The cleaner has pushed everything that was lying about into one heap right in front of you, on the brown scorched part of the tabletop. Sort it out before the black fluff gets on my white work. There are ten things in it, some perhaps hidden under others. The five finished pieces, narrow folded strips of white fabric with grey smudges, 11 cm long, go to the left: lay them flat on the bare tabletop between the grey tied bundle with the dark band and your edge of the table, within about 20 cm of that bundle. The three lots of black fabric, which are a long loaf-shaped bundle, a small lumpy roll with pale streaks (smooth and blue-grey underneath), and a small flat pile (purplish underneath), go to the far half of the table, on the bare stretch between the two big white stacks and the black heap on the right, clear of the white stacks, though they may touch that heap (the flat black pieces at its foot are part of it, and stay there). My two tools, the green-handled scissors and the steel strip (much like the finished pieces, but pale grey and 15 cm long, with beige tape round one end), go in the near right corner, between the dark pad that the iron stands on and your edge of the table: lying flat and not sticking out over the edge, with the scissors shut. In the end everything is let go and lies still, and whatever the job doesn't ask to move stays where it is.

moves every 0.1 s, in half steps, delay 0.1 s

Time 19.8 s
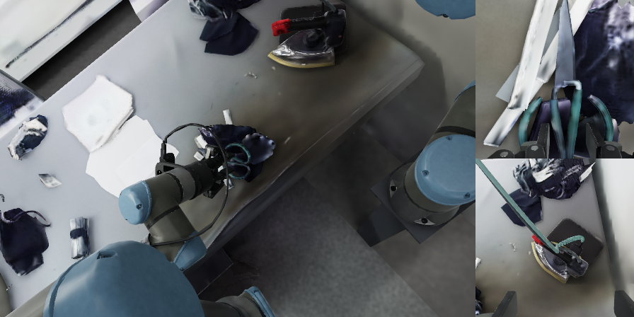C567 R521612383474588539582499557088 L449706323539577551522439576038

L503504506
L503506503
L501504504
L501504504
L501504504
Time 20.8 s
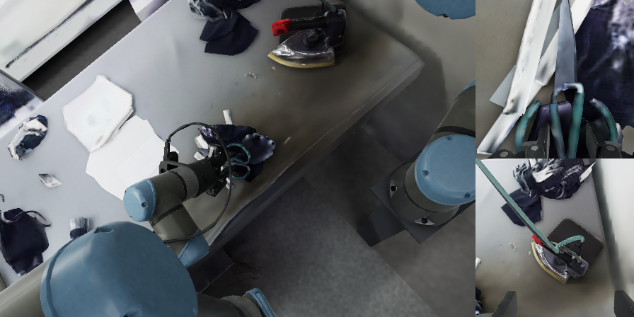C567 R521612383474588539582499557088 L450708324539577551522439576038

L501504504
L501502504
L501500501500500500462
L500500500500500500462
L499500501500500500464
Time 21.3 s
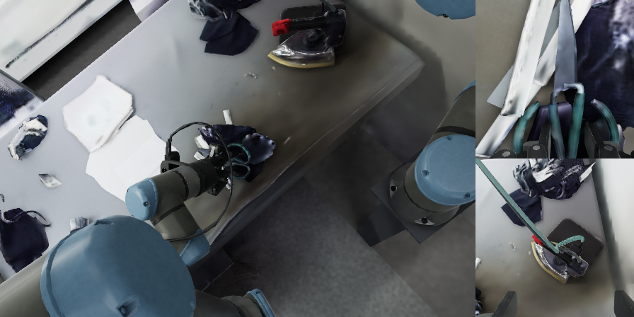C567 R521612383474588539582499557088 L450709325539577551522439576029

L499500501501500501471
L499500501500500500471
L500500500500500500471
hold
hold
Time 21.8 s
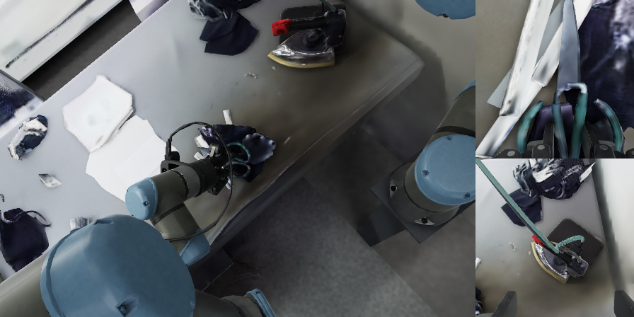C567 R521612383474588539582499557088 L450709325539577551522439576029

hold
hold
hold
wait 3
L499492501
L497474506
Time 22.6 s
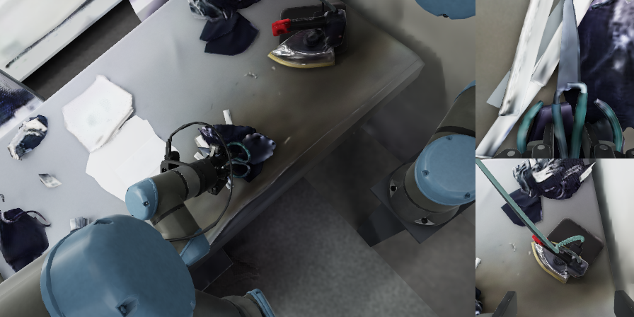C567 R521612383474588539582499557088 L450709325539577551522439576029

L494448508
L493424510
L496408507
L499400501
L502404496
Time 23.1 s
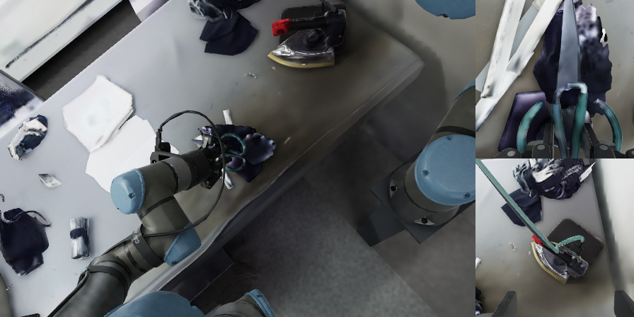C567 R521612383474588539582499557088 L450692326539577551522439576029

L504420493
L503446494
L501476499
L500494500
hold
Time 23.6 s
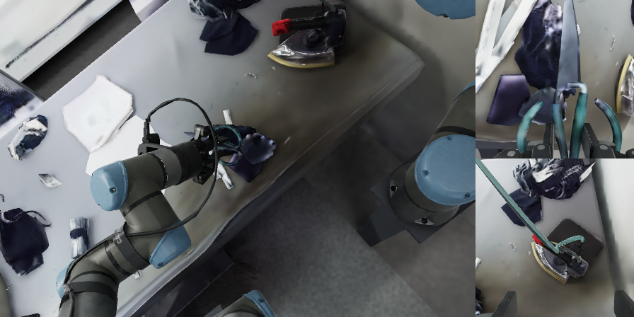C567 R521612383474588539582499557088 L450681325539577551522439576029

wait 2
L501500504500502503490
L505502511500512508490
L514504523501526516490
L523508536499542523490
L536512549499554531490
L547518561499566537490
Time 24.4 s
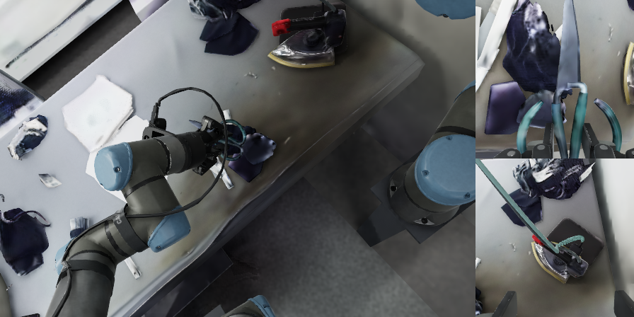C567 R521612383474588539582499557088 L454682331539582542546443568029

L562524568500576538490
L577530573500584541490
L593534575502592542490
L607540572502596542490
L620546568502600540490
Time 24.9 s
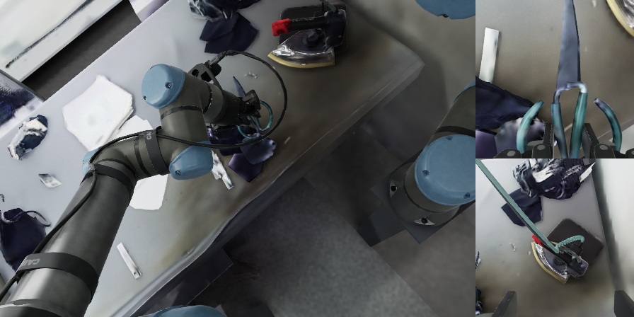C567 R521612383474588539582499557088 L472689347530593519592466519029

L633550559500600538490
L639550550499598537490
L641550538499592534490
L632548526499584528490
L620544516499574525490
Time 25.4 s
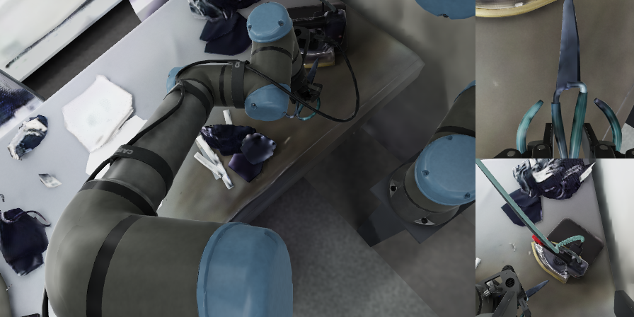C567 R521612383474588539582499557088 L503699358511599503585492448029

L602536508498562521490
L581528503500548517490
L550520500498530510490
L521510499498512504490
L504504499
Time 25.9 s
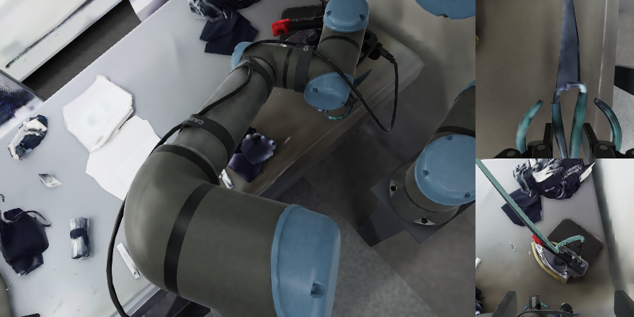C567 R521612383474588539582499557088 L519705360500600500563501423029

hold
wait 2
L509508519
L534524559
L556540591
L555540581
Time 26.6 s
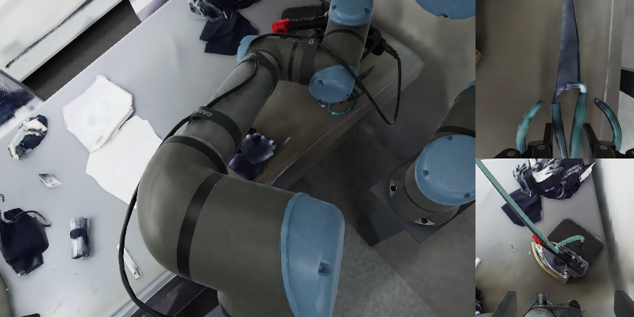C567 R521612383474588539582499557088 L524709368500600500564500423029

L529524539
L508508509
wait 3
L501506499
L501512499
L500514500
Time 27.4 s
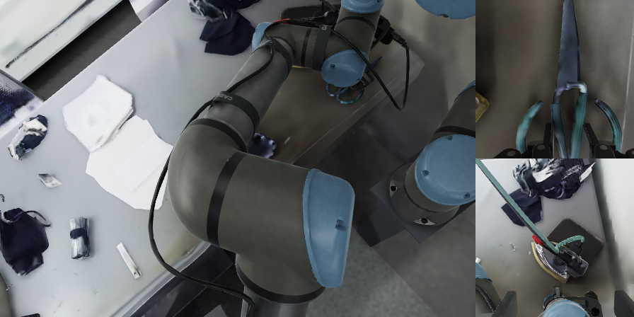C567 R521612383474588539582499557088 L527712373500600500564500423029

L499512499
L500506500500500500514
L500506500500500500509
L500502500500500500509
hold
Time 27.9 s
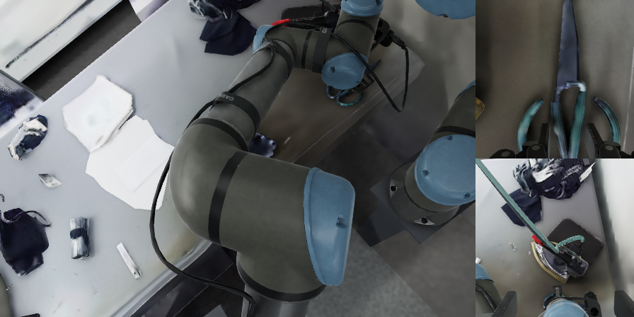C567 R521612383474588539582499557088 L527714373500600500564500423038

L500498500
L500496500
L500484500
L500472500
L500462503
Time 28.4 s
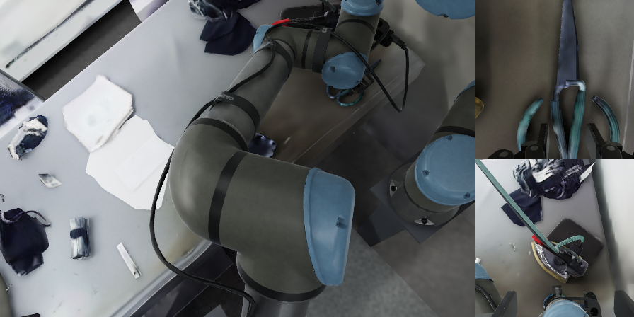C567 R521612383474588539582499557088 L527712373499600500564500423038

L500460503
L500468503
L501480501
L500490503
L500494503
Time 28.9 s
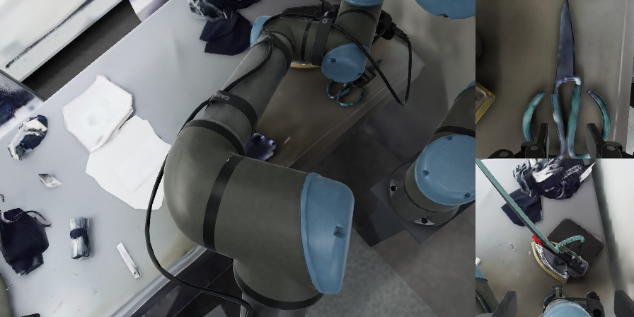C567 R521612383474588539582499557088 L527707373500600500564500423038

L501494501
L500494503
L500494503
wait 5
L492498500500498500500
L465490501500486500500
L425480497500472500500
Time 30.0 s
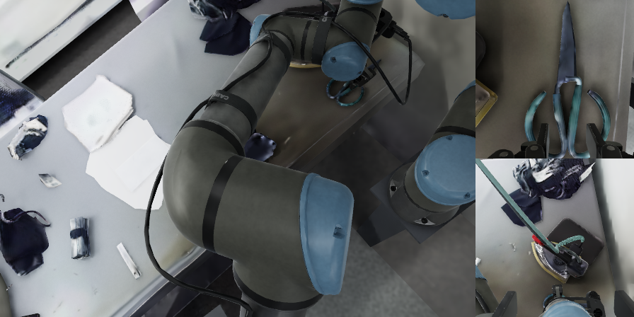C567 R521612383474588539582499557088 L526706373500600500565500424038

L386472493500454500500
L358464484500442500500
L334460473500430500500
L317458456500422500500
L308460440500414500500
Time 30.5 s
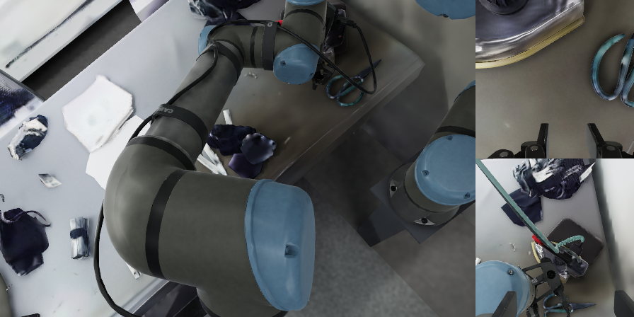C567 R521612383474588539582499557088 L493697369499600500592501462038

L308464423500410500500
L316470408500408500500
L330478394500410500500
L347484386500410500500
L369492385500416500500
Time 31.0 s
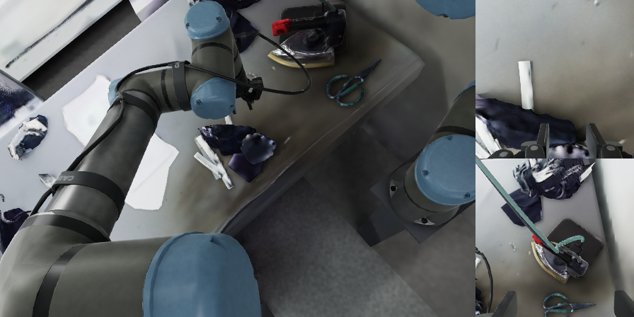C567 R521612383474588539582499557088 L452690348499600500595501532038

L391496388500422500500
L412502396500432500500
L434504411500444500500
L455508432500458500500
L474506458500474500500
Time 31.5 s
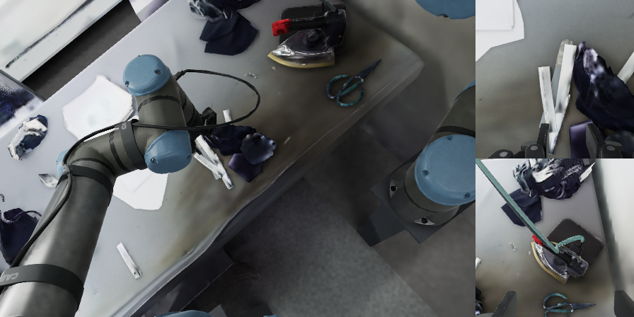C567 R521612383474588539582499557088 L433690326499600500567501574038

L488504481499488499500
L497502494
hold
hold
hold
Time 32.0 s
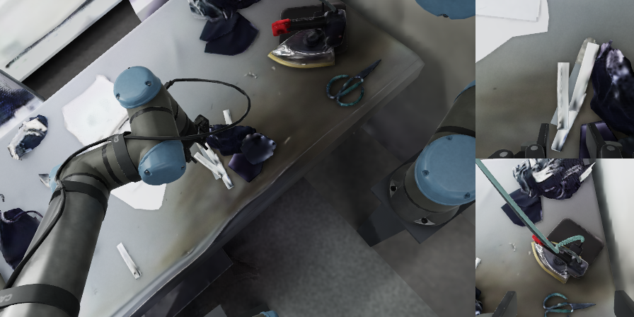C567 R521612383474588539582499557088 L431690323500600499563501578038

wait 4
L507528496
L526588484500502500500
L543638464
L543624459
L525564474
L509516492
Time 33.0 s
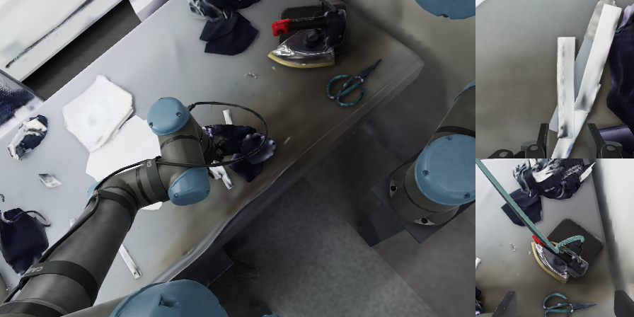C567 R521612383474588539582499557088 L438711318500600499564501577038

hold
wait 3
L500502500500502500493
L500504500500502500493
L499506501500500500493
L500508500
